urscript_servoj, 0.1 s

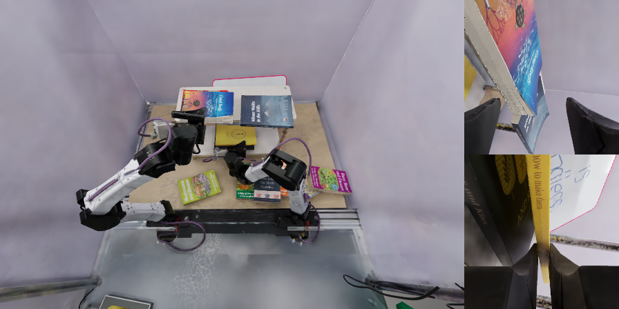R joints 56 114 48 48 56 -75, 363 -53 114, 98 -3 -19, 19 -1 98, 9. L joints -60 64 83 -41 -57 -101, 263 107 430, 97 -1 -23, 22 -14 97, 73. Camera -176 -3 952, 49 1 -87, 0 -100 -1
servoj([0.9861, 1.9912, 0.8413, 0.8410, 0.9806, -1.3080]) # right
rq_move(229) # right
servoj([-1.0465, 1.1149, 1.4482, -0.7171, -0.9877, -1.7639]) # left
rq_move(42) # left

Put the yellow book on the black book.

servoj([0.9846, 2.0115, 0.8218, 0.8951, 0.9479, -1.3341]) # right
rq_move(255) # right
rq_move(39) # left
